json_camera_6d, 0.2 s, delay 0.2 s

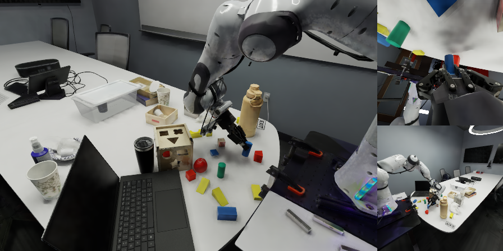R 246 87 874, 61 78 -10, 45 -24 86, 29. Camera 609, 2 -84 -54
{"arm": {"position": [0.246, 0.087, 0.874], "rotation": [-0.651, 0.577, 0.493, 0.446, -0.235, 0.864], "gripper": 0.029}}

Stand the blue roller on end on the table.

{"arm": {"position": [0.248, 0.100, 0.887], "rotation": [-0.449, 0.501, 0.740, 0.631, -0.409, 0.659], "gripper": 0.000}}
